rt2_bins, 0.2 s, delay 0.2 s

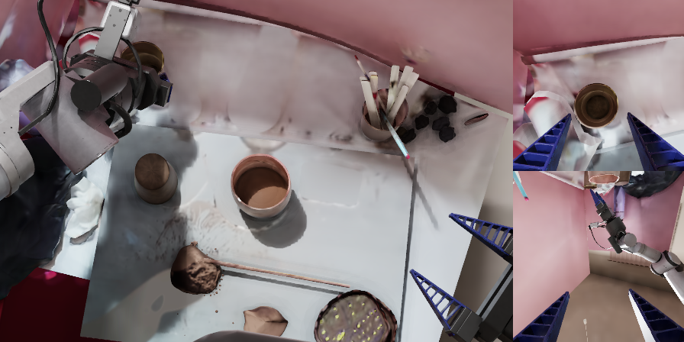R 305 -182 264, 47 88 0, -88 47 0, 79. L 534 235 74, 58 -10 -81, -17 -99 0, 75. Camera 127 0 1230, 24 4 -97, 15 -99 0

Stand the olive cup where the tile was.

0 128 128 128 128 128 128 60 130 127 125 128 128 128 67
